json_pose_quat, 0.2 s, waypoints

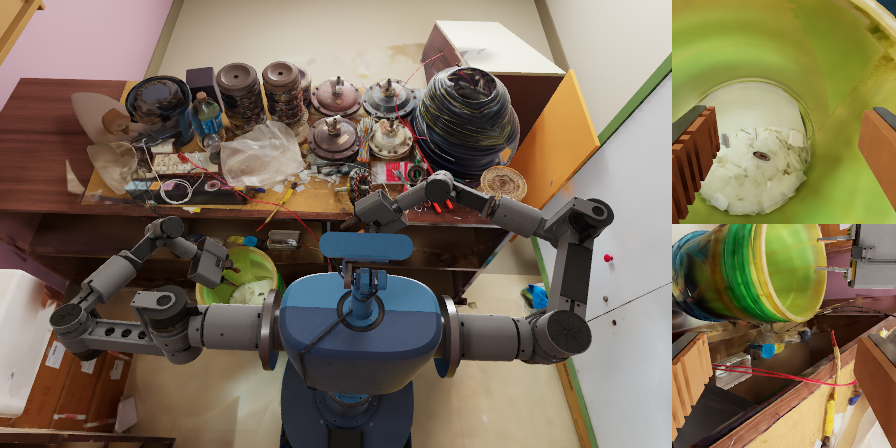R 327 17 128, -19 77 -61, 13 64 76, 50. L 242 384 -68, -13 -59 -79, -98 -2 18, 48. Camera -191 41 1131, 47 2 -88, 4 -100 0
{"right": {"position": [0.327, 0.017, 0.128], "rotation": [0.114, -0.021, -0.898, -0.424], "gripper": 0.050}, "left": {"position": [0.242, 0.384, -0.068], "rotation": [0.277, 0.695, -0.643, 0.162], "gripper": 0.048}}

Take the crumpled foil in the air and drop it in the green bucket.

{"right": {"position": [0.353, -0.064, 0.118], "rotation": [0.054, -0.001, -0.934, -0.353]}}
